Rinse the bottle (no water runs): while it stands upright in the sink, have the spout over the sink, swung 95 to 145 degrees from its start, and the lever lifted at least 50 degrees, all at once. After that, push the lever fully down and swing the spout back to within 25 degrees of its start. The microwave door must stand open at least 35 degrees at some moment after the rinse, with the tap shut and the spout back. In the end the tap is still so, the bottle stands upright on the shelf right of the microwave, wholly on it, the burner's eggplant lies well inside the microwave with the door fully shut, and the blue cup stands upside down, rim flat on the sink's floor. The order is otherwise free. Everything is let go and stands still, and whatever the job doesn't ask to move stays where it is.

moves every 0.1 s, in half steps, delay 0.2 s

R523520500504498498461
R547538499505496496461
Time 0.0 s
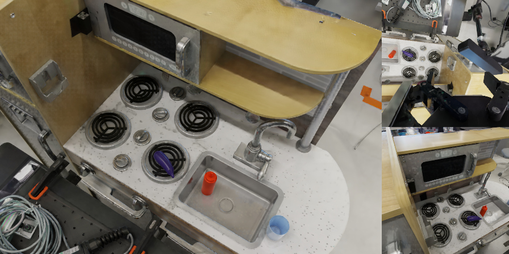C558 R427574334483596521409476535088e392522208

R570554499508492493463
R562546496507494492472
R568550498507492492481
R573552498506492490490
R583560500509492489500
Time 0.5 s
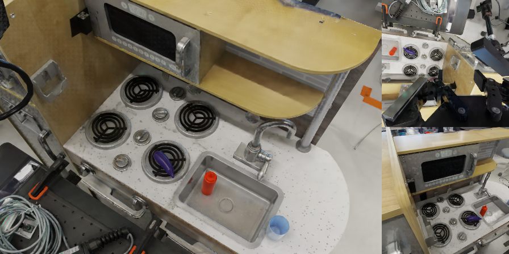C558 R435581334484596524408477531049e393522208

R567548499505494491500
R570550499505492491500
R574552499506492490500
R585560501507490488500
R570548499506492490500
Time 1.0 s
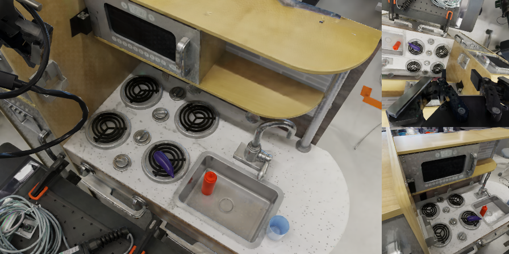C558 R447591333487595528406479527048e395521210

R571552497506492490500
R574552499506492490500
R584560498507492488500
R569548496505494491500
R571552497503492490500
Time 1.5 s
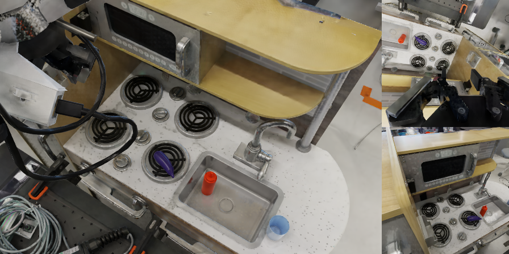C558 R458600333489594532404481522048e398519213

R575554497504492489500
R584560498507490488500
R568550498503492490500
R570552499505492491500
R571554501506492490500
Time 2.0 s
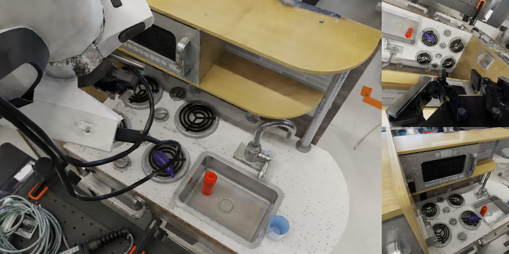C558 R469608332492593535403484518048e403516218

R579560504508490491500
R559548506506492494500
R561552510507492495500
R566552513508492493500
R578556513509490492500
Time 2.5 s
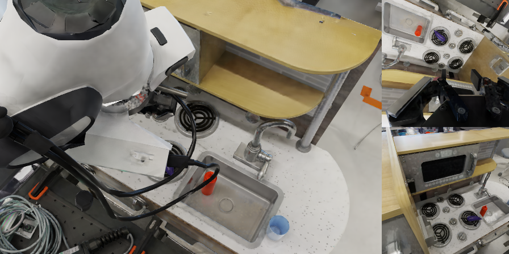C558 R480618331494592538402488514048e409514224

R566544510507492492500
R572546511505492491500
R579546515506492490500
R589554514508492491500
R574544512505494491500
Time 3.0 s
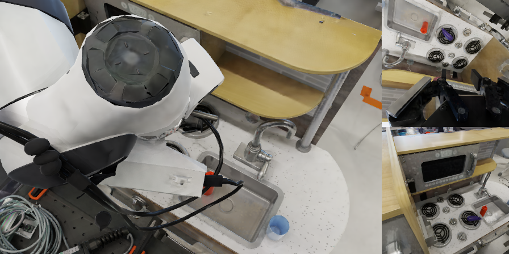C558 R489627331495590543401490509048e417513232

R581548512503492490500
R586548515504492489500
R595556515507490488500
R581544512502492489500
R582548515501490491500
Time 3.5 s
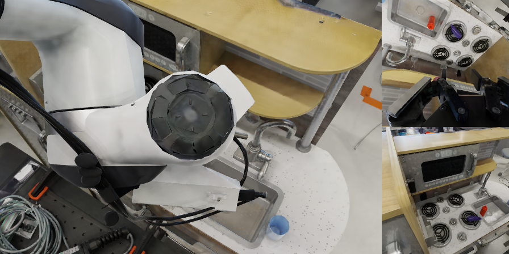C558 R500636331496587549400492505048e424513246

R585550521502488492500
R593556523505486491500
R581548516502488492500
R583554516504488493500
R585558521507486495500
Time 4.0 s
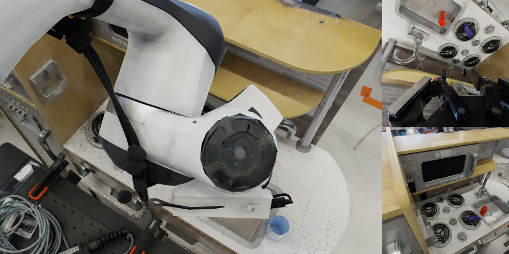C558 R512644333496585552400496500048e428516268

R592562525509486496500
R579552520506488497500
R580554525508488498500
R581556532512486500500
R589558537514484499500
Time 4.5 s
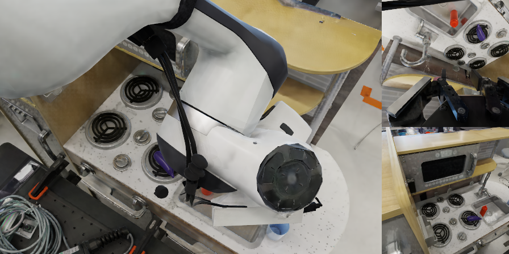C558 R524654335493583556400497492048e436527286

R576548528513488498500
R578552529513488498500
R580554534514486499500
R589556542518484501500
R575544534513486501500
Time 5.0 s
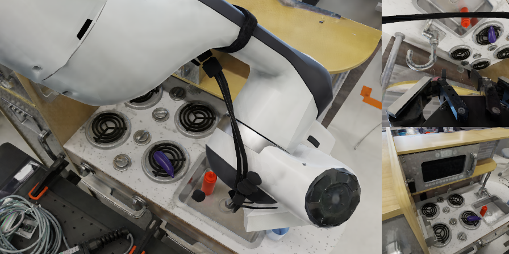C558 R534661338490579560401497486048e446537293

R579550531513486501500
R581552535516486500500
R588554544518484501500
R574544536516486500500
R577548535516486500500
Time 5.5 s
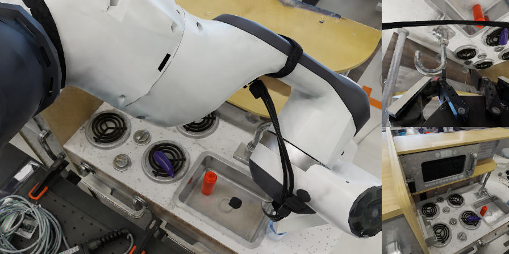C558 R545670343484574565402497479048e459550295

R580550537518484501500
R589554542520484502500
R572544535518486501500
R570550538518486501500
R569554544517486503500
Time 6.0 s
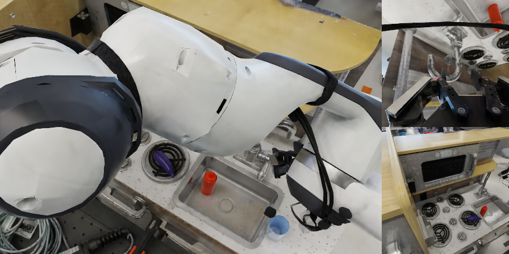C558 R556678347478569569404498471048e470567293

R575558555517484503500
R559544546514488504500
R535550555512492503500
R514548564508494502500
R503544571506496501500
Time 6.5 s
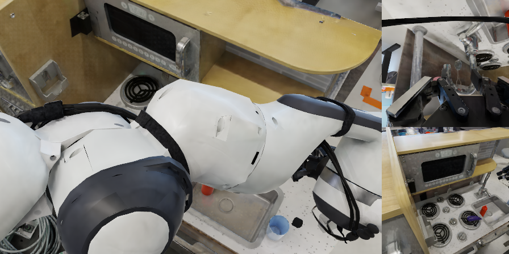C558 R565688352473564572406499466048e479587287

R500538569506496501500
R508524551
R512520539
R516516532
R515514530504504498500
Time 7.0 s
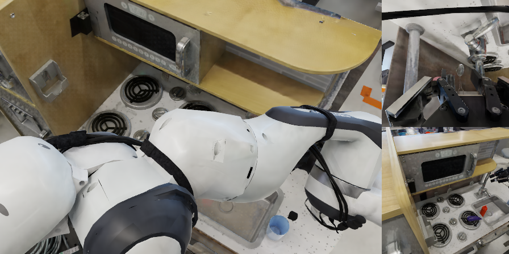C558 R562696362469563572408498462048e479599286

R514512529504504498500
R514510529504504498500
R513508526504504498500
R513508526503504499500
R511508525504504500500
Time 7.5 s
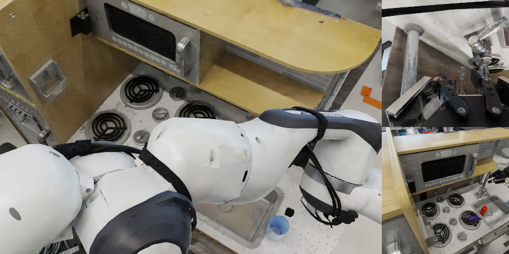C558 R562699365469563572408499461049e479604286

R512506523504504500500
R513504517505504499500
R516500512504506498500e504522486
R517496510504506498500
R517494507
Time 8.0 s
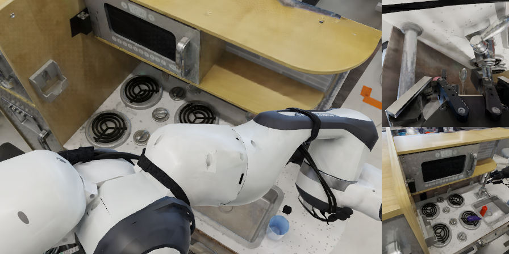C558 R561700368469562572408499462049e479607285

R515494502
R512494500
R507498500
hold
R499506502
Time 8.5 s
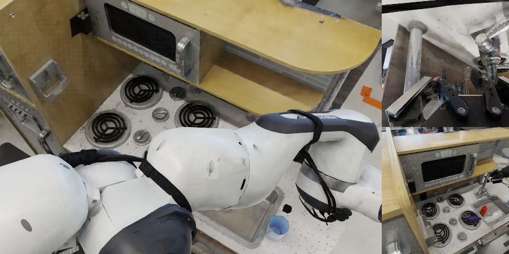C558 R563699368471561574407500464049e479608284

R496506502
R497506501
hold
hold
hold
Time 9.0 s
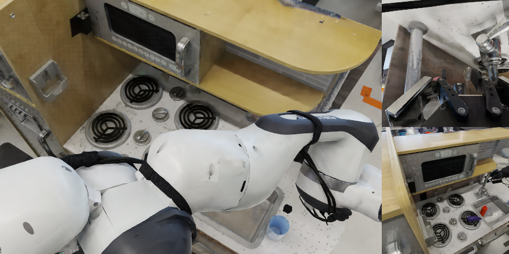C558 R563700368471562573407500464049e479608284

hold
hold
R500500500500500500460
R500500500500500500460
R500500500500500500460
R500500500500500500463
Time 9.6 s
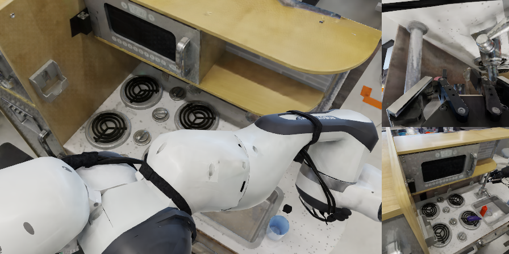C558 R563700368471562573407500464037e479608284

R500500500500500500472
R500500500500500500481
R494498471500500500482
R489494443500500500482
R475496419497512498482
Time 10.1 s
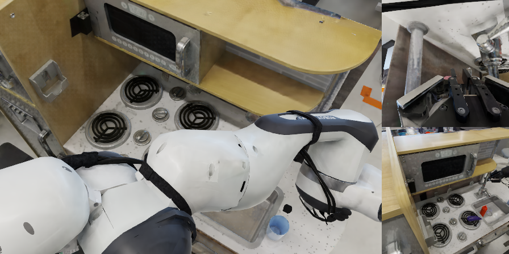C558 R563700368472562573407500464018e479606284

R462496397494522499490
R445496395490534497490
R422490402488544497486
R385492420486548501518
R375506433487536506524e448328539
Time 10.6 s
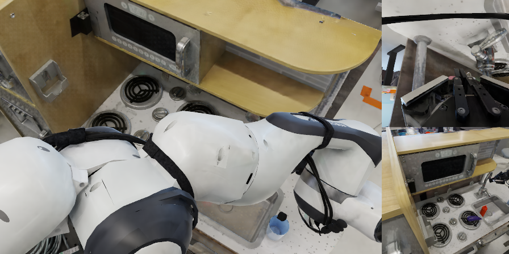C558 R567699358484564575403504476000e478593288

R354516432485538510521e443340532
R353508443489540507513
R362488460489546503500
R369474480487544502500
R373470492487538502500
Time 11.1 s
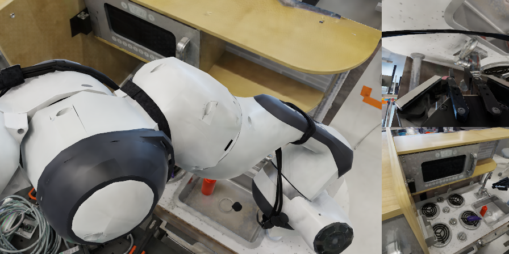C558 R553704350501570571400500502024e471573295

R387470495490532501500
R404474495490524501500
R420478491493520500500
R433480489493516500500
R441482489496514500500
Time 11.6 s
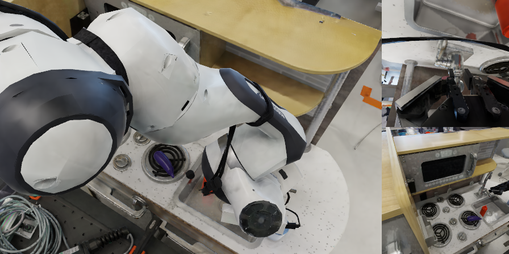C558 R540702353515574565403499523024e463562299

R445484491496512500500
R445486491496510500500
R445488491494508499500
R447488492494508499500
R451486488494506499500
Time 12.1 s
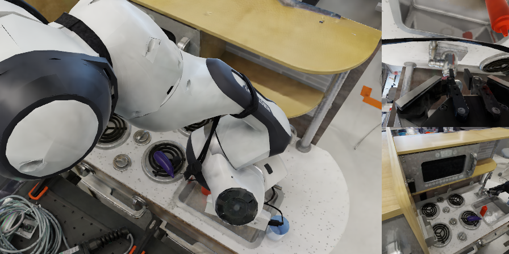C558 R537702355520575563405499531024e460559301

R455486486
R462486483
R463486481
R463486481
R463486481
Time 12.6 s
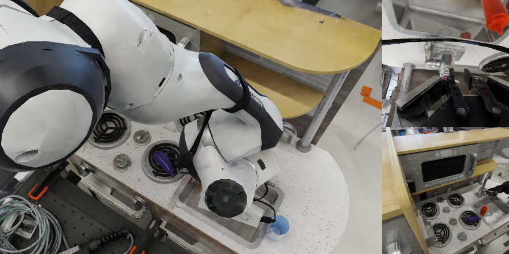C558 R535702356521576561406499534024e458558302

R464488482
R469494482
R476502482
R486508485
R494510490
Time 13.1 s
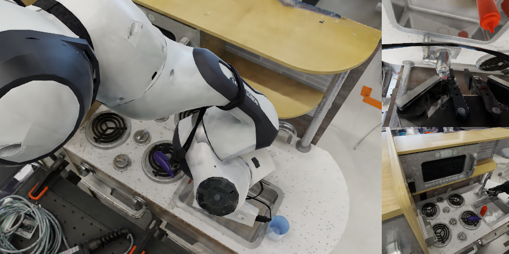C558 R531699354522577560406501534024e457555302

R502508497
R505506503
R507504504
R507504504
R507504504
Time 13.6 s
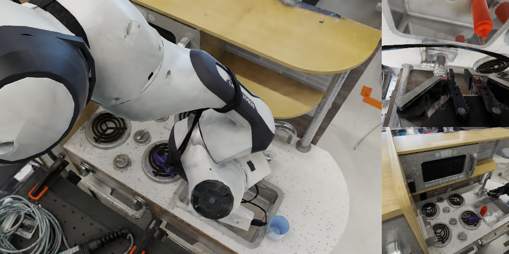C558 R530699353522577560406500534024e456554301

R507504504
R507504504
R507504504
R507504504
R505504503
R504506500
R503506499
R501506498
hold
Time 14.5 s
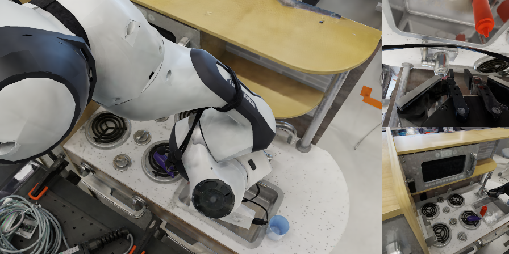C558 R530699353522577560406501534024e456555301

hold
hold
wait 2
R493500473503500499510
R486502444504500500510
R477506415504500500508
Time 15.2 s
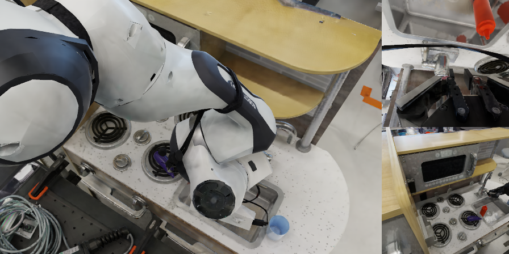C558 R531700353522577560406500534026e457555301

R476502422
R503510442508506498500e507498492
R529516466514512496500e512520503
R550530478516516496500
R538532485513512498500
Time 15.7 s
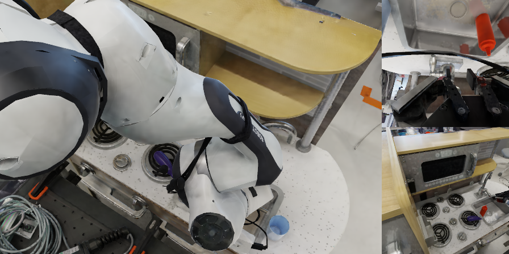C558 R533703342525574562408499538034e460557299

R545550498511510497500
R552562509509510496500
R559572518509510496500e520594525
R546562517506506497500e511580525
R533564523
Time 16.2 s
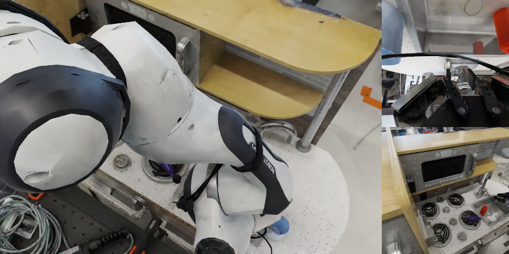C558 R541710341532568566412497547034e464565300

R522558529
R519552534
R515546534
R511540529
R504530521e487538523
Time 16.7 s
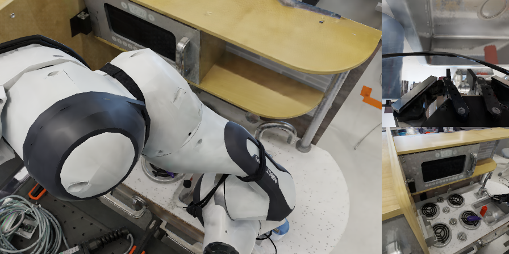C558 R547720344534566567412497547034e466576302

R503526518e485532522
R504522516
R504520516
R505520515
R507522516
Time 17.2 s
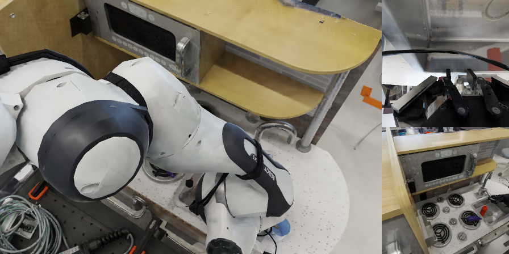C558 R548724347534566567412497547034e466582304

R508524518
R508524518
R508524518
R508524518
R508524518
R508524518
R508524518
R508524518
R508524518
R508526518496502502466
R508526518496502502466
R507526520496500502469
R500524523496500502476e490530513
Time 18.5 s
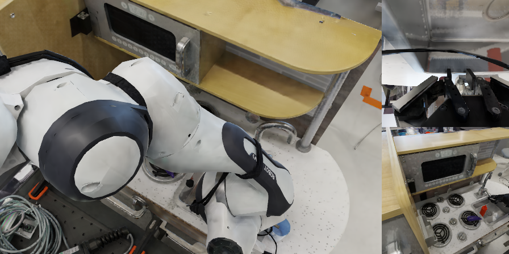C558 R548724347534566567412497548024e466582304

R500500500500500500500
R500500500500500500509
R496500502500500500513
R495498501500500500511
R491490499
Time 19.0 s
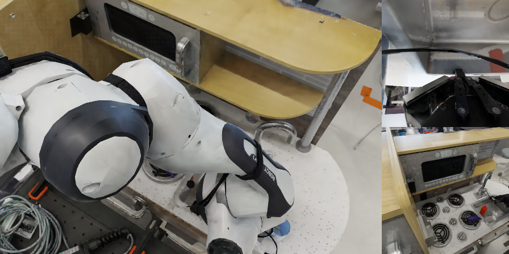C558 R548724346534566567413497548011e466583304

R491490499
R491490499e497486501
R494476506502498501500
R496462514503498502500
R500448521506498501500
R499436525508498502500
R498432527509498505500
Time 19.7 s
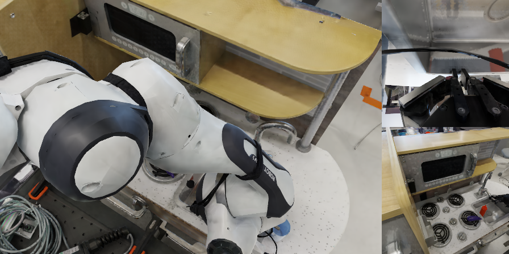C558 R549723347535565567413497548014e466582304

R495432525508498507500
R490434522508498507500
R489434524509496508500
R489434524509496508500
R485434522508496509500
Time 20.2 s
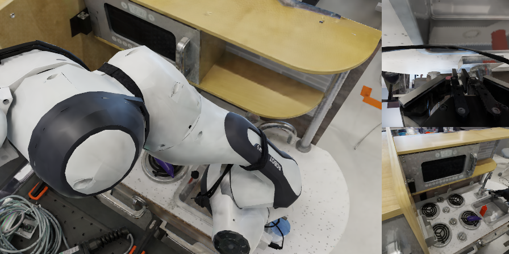C558 R552713352536561570413495549014e465577303

R481450512505496507500
R478464506502496508500
R471490495500496507500
R466508487500496507500
R465518485500496507500
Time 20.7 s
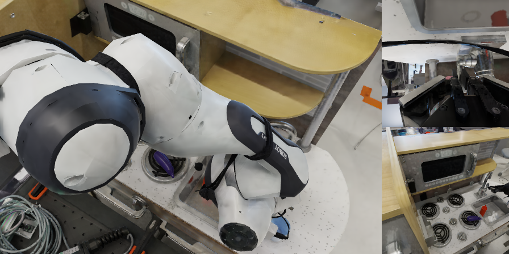C558 R554707356535559573413492549014e465574303

R470514488501496505500
R475516488
R478516490
R478516490
R480516491
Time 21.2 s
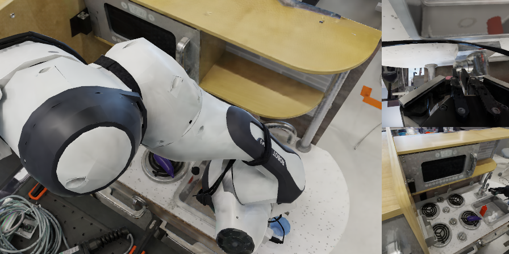C558 R551710354534560573413490549014e466575303

R480516491
R482516492
R485510494
R486506496
R489500498
